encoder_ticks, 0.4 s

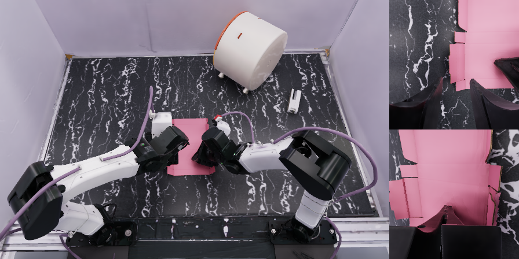R joints 50 101 42 13 6 59, 256 18 19, 54 47 -70, 0 -83 -56, 0. L joints -52 77 48 -32 -31 -44, 232 118 95, 67 -1 -74, 1 -100 2, 41. Camera -183 21 946, 51 0 -86, -1 -100 0
2622,3192,2531,2200,2122,2719,0,1462,2927,2596,1682,1691,1549,41

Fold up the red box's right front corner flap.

2624,3197,2529,2186,2125,2711,0,1472,2711,2370,1832,1784,1474,36
